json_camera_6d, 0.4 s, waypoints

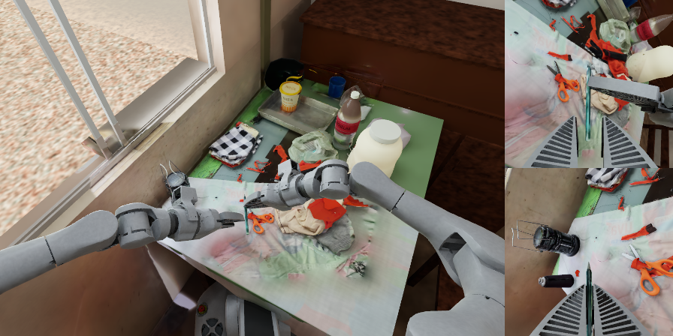R -13 116 995, -63 27 73, 77 36 53, 7. L -51 157 925, 60 11 79, 74 -46 -49, 34. Camera 1025, -2 -63 -78
{"right": {"position": [-0.013, 0.116, 0.995], "rotation": [0.117, -0.894, 0.433, 0.767, 0.358, 0.532], "gripper": 0.007}, "left": {"position": [-0.051, 0.157, 0.925], "rotation": [-0.308, -0.882, 0.356, 0.741, -0.457, -0.493], "gripper": 0.034}}

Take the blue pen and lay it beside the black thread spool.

{"right": {"position": [-0.013, 0.117, 0.995], "rotation": [0.118, -0.894, 0.433, 0.768, 0.358, 0.531], "gripper": 0.004}, "left": {"position": [-0.025, 0.162, 0.961], "rotation": [-0.311, -0.881, 0.355, 0.739, -0.459, -0.492], "gripper": 0.036}}
